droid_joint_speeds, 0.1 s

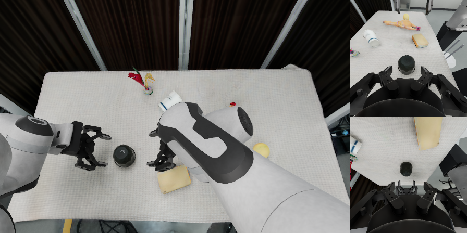R joints 31 2 1 -141 74 140 12, 397 104 182, -5 70 -72, -100 -8 0, 85. L joints -6 10 28 -145 -57 119 107, 400 267 96, 6 -71 -71, -100 -8 0, 85. Camera 203 9 885, 40 4 -91, 9 -100 0

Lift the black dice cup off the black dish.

[0.01, 0.03, 0.00, 0.03, -0.02, 0.01, 0.02, 0.00, 0.00, 0.00, 0.00, 0.00, 0.00, 0.00, 0.00, 0.00]
